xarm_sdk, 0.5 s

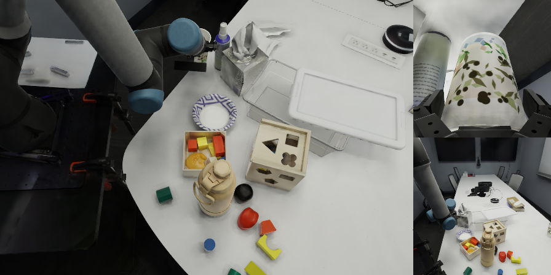R 460 297 133, 11 64 -76, -99 17 0, 79. Camera 446 -373 791, 3 45 -89, 100 -7 0
arm.set_servo_cartesian([460.0, 296.7, 132.5, -179.8, 40.3, -99.6])
arm.set_gripper_position(793)

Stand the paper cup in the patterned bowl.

arm.set_servo_cartesian([465.0, 282.2, 134.7, -180.0, 40.0, -100.3])
arm.set_gripper_position(794)
